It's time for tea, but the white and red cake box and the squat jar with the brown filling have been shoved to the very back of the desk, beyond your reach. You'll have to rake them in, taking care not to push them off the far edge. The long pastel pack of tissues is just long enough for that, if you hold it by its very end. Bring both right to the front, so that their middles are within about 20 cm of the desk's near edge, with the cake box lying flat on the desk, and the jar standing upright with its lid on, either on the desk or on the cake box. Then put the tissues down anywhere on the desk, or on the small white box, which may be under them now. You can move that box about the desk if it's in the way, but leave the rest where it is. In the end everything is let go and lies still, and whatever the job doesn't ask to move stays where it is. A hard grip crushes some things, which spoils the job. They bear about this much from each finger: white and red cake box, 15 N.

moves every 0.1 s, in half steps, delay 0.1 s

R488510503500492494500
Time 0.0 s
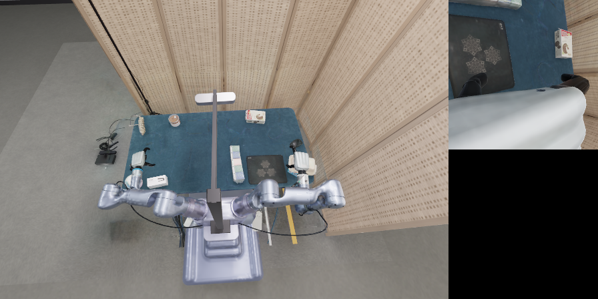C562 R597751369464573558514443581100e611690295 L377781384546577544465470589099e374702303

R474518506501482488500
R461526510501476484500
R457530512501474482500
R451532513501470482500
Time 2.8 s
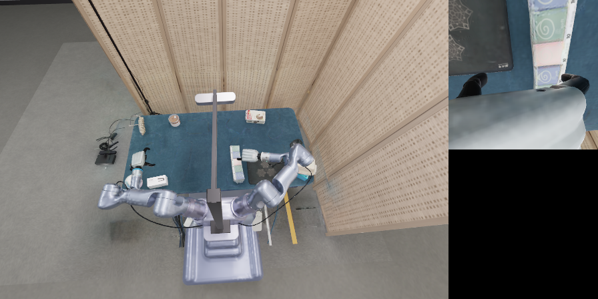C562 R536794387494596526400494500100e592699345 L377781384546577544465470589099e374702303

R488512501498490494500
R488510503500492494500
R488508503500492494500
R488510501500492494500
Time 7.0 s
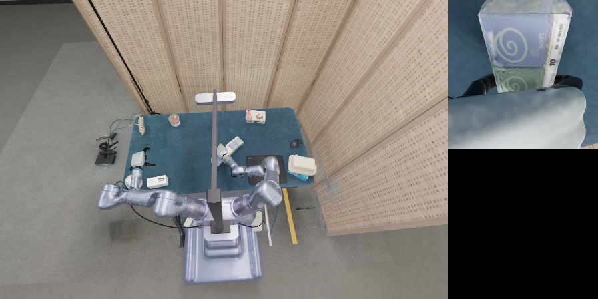C562 R495814405520597517435500576066e561739345 L377781384546577544465470589099e374702303

R467498522500538500490e393508510
R473504518500532500490e403496508
R481508517502524498490
R489514509502516498490
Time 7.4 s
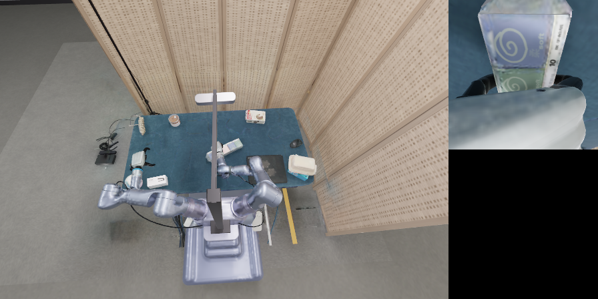C562 R490815409523597511454500589066e544741346 L377781384546577544465470589099e374702303

R494516504500508500490
R498508502500502500539e482488507
R500502502500500500539e489486511
R502498502500500498526
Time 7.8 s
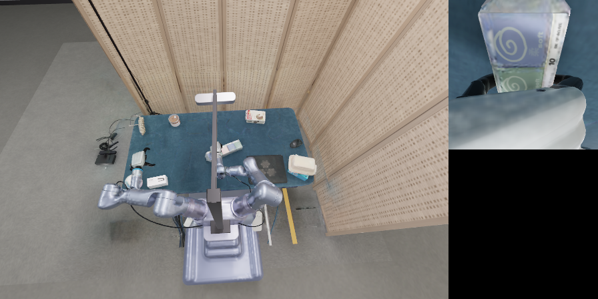C562 R489817410523597511457500590090e538741346 L377781384546577544465470589099e374702303

R502498500500500500507
hold
hold
hold
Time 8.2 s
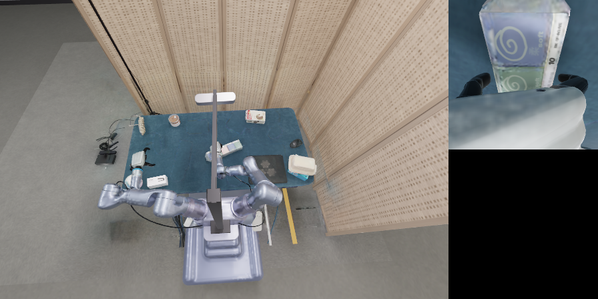C562 R489817410523597511457500590093e539739347 L377781384546577544465470589099e374703304

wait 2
R500480500 L526510502498502496500
R500460500 L552522503494506492500
R510446503 L570528506493508490500
R518440501e520454537 L568528506495506490500
R518450501e512454533 L554522503495504490500
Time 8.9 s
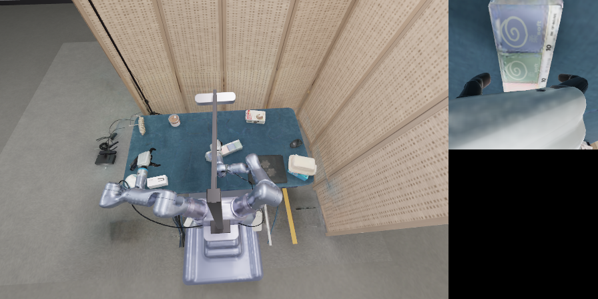C562 R490806410523597511457500590093e543735350 L388786384552576539467476591099e375705306

R530456498 L554522503494506492500
R545458493 L560524505494506492500
R554456497 L568526506495506490500
R556460497 L564524506495506490500
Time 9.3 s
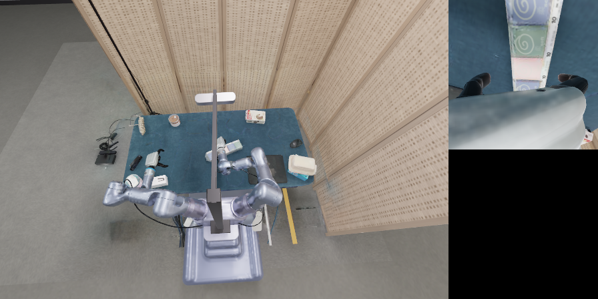C562 R498797409523597511457500590093e551728355 L400791385558574534470481593099e376709308

R558464495 L564524506495508490500
R564464496 L566526506495508490500
R542476496e534472506 L544516505496504492500
R540476496e532470504 L544516505496504492500
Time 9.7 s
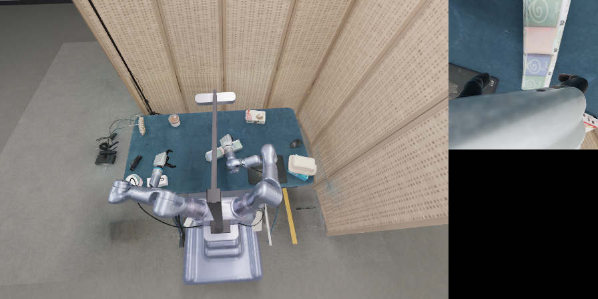C562 R510790409523597511458500591093e563721356 L412795386564571528473486595099e378714312

R548468495 L554522505494504492500
R562462498 L568526504493506490500
R542476496 L544516505496504494500
R538476496 L546516505496506494500
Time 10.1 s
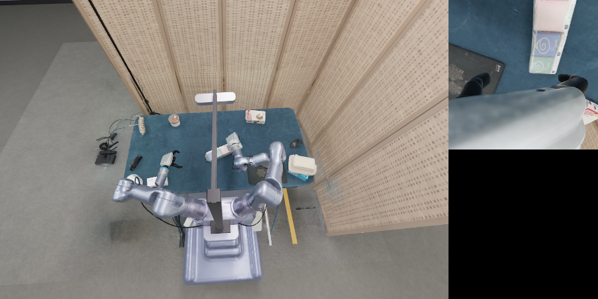C562 R520783408524597511458500591093e572714355 L422799387569569524476491597099e380718315

R546468495 L556522505494506492500
R554464499 L566524504495506490500
R532480496 L540516504496504494500
R518488497 L532514504496504496500
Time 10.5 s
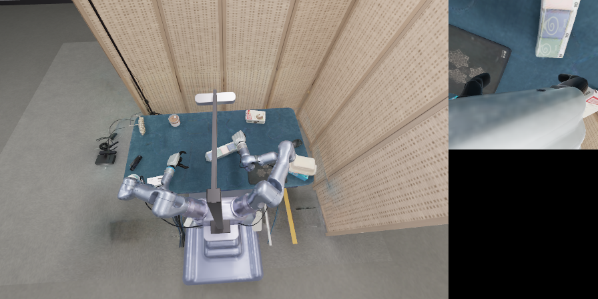C562 R529778407524597511457500591093e580708353 L433804387573565519479496598099e383722317

R514490497 L532514506498502496500
R514490499 L534512502498504494500
R510494499 L526510502498502496500
R506494498 L520508503498502498500
